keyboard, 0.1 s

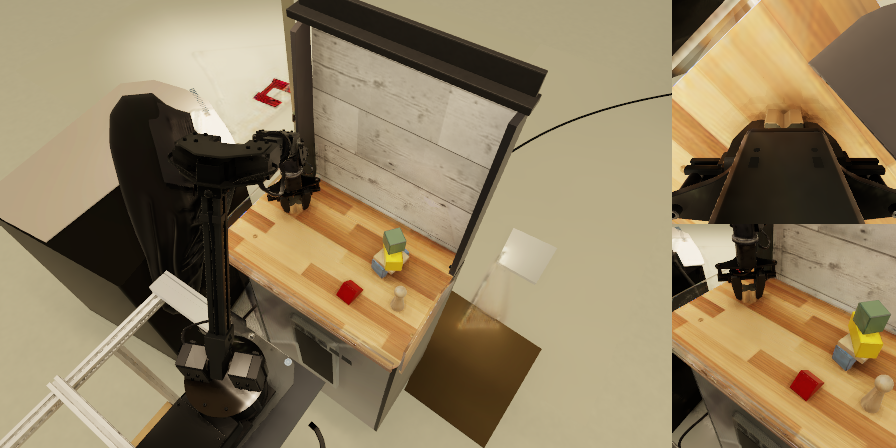R -83 696 533, -1 100 -1, 97 1 26, 24. Camera 717, -1 82 57, 100 1 0

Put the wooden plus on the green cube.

> d1 r9 w2 x24
